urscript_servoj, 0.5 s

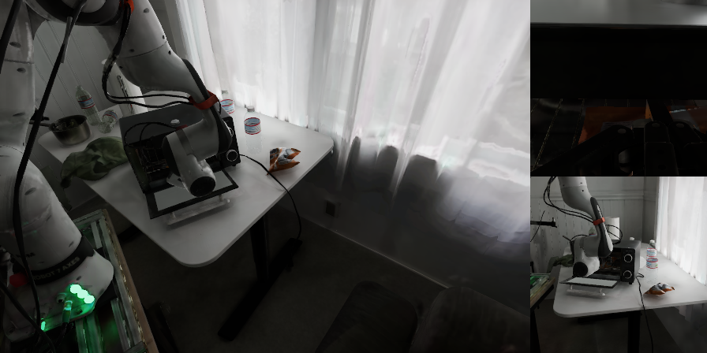R joints 16 26 -4 -146 110 99 7, 387 325 130, 14 98 -12, 99 -14 1, 0. Camera 178 -563 647, 41 65 -63, 82 -57 -6
servoj([0.2774, 0.4572, -0.0653, -2.5445, 1.9200, 1.7276, 0.1297])
rq_move(255)

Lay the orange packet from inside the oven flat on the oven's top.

servoj([0.2611, 0.4452, -0.1066, -2.5606, 1.8322, 1.7359, 0.1431])
rq_move(254)
